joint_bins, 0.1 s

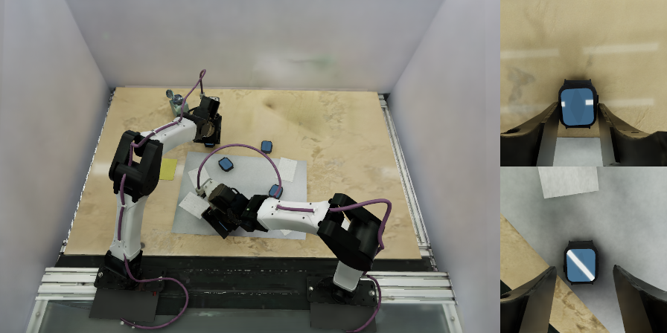R joints 64 100 58 -13 7 8, 184 46 42, 34 46 -82, 81 -59 1, 66. L joints -21 127 94 -23 -12 -16, 498 137 27, 58 -1 -82, -2 -100 0, 41. Camera -156 -34 966, 50 1 -86, 6 -100 2

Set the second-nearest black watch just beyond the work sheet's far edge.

128 129 127 131 129 129 192 128 128 128 128 128 128 105
